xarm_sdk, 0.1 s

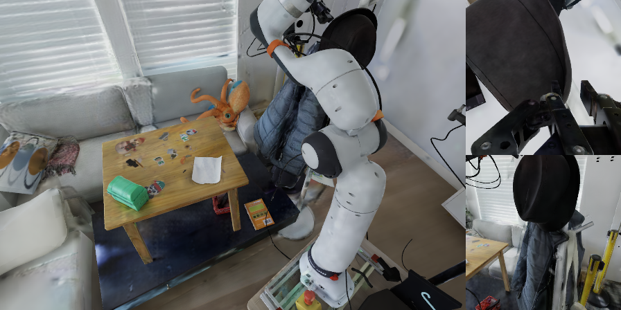R 471 -332 1120, -9 -86 -50, 85 -33 41, 27. Camera -38 477 1400, 53 -41 -74, -62 -79 0
arm.set_servo_cartesian([471.0, -332.4, 1120.4, 141.1, 49.6, 37.1])
arm.set_gripper_position(266)

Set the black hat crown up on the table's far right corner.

arm.set_servo_cartesian([469.8, -339.6, 1116.2, 141.1, 49.6, 37.2])
arm.set_gripper_position(271)
